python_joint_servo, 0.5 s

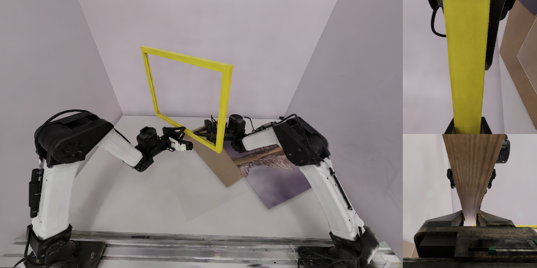R joints 31 142 91 50 -60 90, 423 31 140, -3 100 -1, 2 1 100, 15. L joints -31 124 53 70 10 89, 451 94 142, 75 -66 -2, -2 0 -100, 20. Camera -89 6 590, 76 0 -66, 2 -100 1
right.servo_j([0.549, 2.475, 1.586, 0.877, -1.055, 1.573])
right.gripper.move(0.015)
left.servo_j([-0.546, 2.158, 0.927, 1.221, 0.172, 1.554])
left.gripper.move(0.020)

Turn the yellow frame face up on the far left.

right.servo_j([0.523, 2.469, 1.572, 0.884, -1.077, 1.575])
right.gripper.move(0.045)
left.servo_j([-0.545, 2.159, 0.923, 1.215, 0.167, 1.570])
left.gripper.move(0.000)
